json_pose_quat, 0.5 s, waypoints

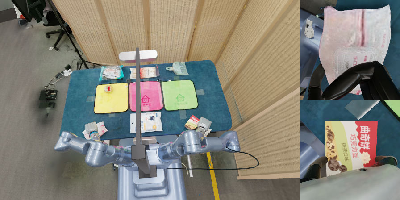R 210 -395 63, 17 19 -97, 73 -69 0, 92, tips 4 73 142, 2 154 147, -14 84 91, -31 83 84, -45 82 69. L 239 389 24, 7 -14 -99, 90 43 0, 97, tips 11 70 139, 20 156 143, 32 81 98, 42 80 77, 56 83 63. Camera -144 -27 1236, 46 -2 -89, -7 -100 -2
{"right": {"position": [0.210, -0.395, 0.063], "rotation": [0.054, -0.910, -0.393, -0.119], "gripper": 0.092, "thumb": [0.004, 0.073, 0.142], "index": [0.002, 0.154, 0.147], "middle": [-0.014, 0.084, 0.091], "ring": [-0.031, 0.083, 0.084], "little": [-0.045, 0.082, 0.069]}, "left": {"position": [0.239, 0.389, 0.024], "rotation": [0.067, 0.531, 0.844, -0.041], "gripper": 0.097, "thumb": [0.011, 0.070, 0.139], "index": [0.020, 0.156, 0.143], "middle": [0.032, 0.081, 0.098], "ring": [0.042, 0.080, 0.077], "little": [0.056, 0.083, 0.063]}}

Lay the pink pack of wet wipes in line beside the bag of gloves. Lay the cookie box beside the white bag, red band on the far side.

{"right": {"position": [0.210, -0.396, 0.068], "rotation": [0.053, -0.911, -0.392, -0.119], "gripper": 0.070}, "left": {"position": [0.241, 0.392, 0.042], "rotation": [0.069, 0.530, 0.844, -0.034], "gripper": 0.070}}
